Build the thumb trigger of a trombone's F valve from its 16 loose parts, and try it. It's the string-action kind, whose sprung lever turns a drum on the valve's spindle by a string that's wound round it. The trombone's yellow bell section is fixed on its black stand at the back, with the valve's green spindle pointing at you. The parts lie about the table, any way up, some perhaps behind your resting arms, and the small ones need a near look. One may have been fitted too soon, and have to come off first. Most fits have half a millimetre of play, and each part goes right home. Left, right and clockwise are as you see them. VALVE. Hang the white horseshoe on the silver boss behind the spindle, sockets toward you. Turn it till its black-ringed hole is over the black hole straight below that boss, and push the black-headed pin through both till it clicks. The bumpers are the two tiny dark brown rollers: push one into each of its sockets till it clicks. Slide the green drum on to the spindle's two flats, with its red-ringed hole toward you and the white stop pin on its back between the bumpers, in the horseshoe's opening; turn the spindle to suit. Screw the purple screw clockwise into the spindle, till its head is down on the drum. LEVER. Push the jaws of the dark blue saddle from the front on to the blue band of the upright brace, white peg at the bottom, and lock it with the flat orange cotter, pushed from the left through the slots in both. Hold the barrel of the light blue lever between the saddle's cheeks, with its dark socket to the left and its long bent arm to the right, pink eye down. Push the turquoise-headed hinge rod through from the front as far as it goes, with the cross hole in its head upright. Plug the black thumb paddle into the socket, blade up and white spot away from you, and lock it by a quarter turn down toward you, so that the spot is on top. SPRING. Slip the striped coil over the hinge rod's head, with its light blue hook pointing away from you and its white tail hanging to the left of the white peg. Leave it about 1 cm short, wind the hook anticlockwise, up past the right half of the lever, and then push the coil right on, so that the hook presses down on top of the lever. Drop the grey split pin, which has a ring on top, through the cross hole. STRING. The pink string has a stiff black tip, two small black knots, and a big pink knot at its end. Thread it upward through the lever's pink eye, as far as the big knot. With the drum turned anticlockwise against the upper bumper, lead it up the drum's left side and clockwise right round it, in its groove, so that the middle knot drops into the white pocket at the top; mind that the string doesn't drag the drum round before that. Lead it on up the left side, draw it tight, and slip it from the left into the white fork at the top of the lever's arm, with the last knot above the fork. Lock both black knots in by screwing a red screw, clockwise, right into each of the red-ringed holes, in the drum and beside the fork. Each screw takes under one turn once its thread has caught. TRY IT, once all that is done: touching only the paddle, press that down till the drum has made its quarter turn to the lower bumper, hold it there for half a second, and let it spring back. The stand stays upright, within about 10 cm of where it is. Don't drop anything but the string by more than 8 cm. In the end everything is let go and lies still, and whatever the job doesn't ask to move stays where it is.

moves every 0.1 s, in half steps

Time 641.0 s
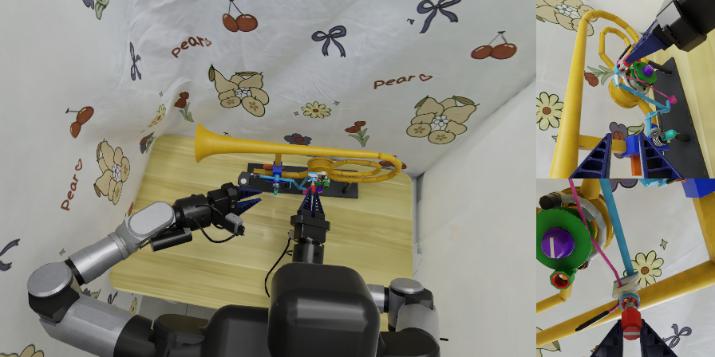C566 R536760361509497600409459507015e588748275 L498748349589531533492582444024e395703276

R500500506e501490514
R500500506e499490516
R500498506
R500500506
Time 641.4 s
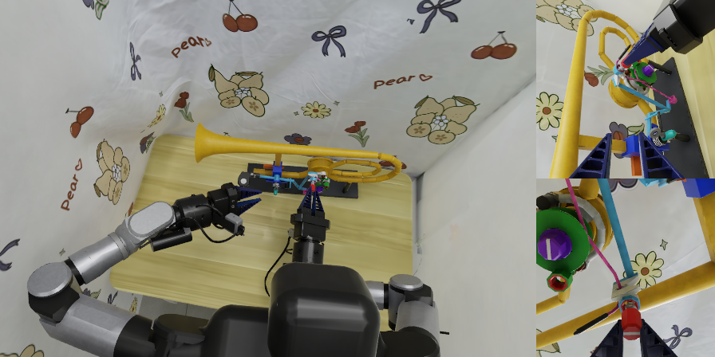C566 R536760362509497600409459507015e588747277 L498748349589531533492582444024e395703276

R500502504
hold
hold
hold
R498500500503498546490
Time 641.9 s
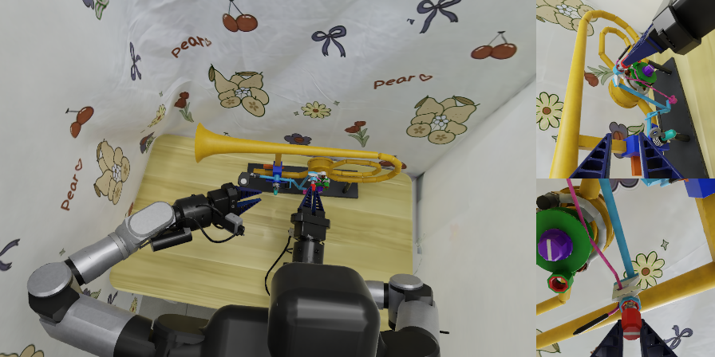C566 R536760362509497600412452506015e587747276 L498748349589531533492582444024e395703276

R498500504508496592490
R498500502508496602490
R502500504508498600490
R500500506508498602490
